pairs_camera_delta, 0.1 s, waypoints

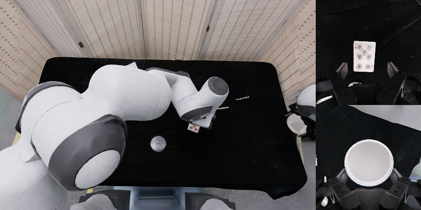R 547 80 677, 1 41 91, 28 87 -40, 81. L 187 70 832, -1 40 92, -95 -29 12, 75. Camera 861, -1 -41 -91

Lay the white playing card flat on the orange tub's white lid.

R: position x=+1 y=+0 z=+0 rotation rx=+0.3 ry=-0.4 rz=-0.6 grip=-39 | L: position x=+15 y=-2 z=+9 rotation rx=-0.8 ry=+1.5 rz=+1.6 grip=-1
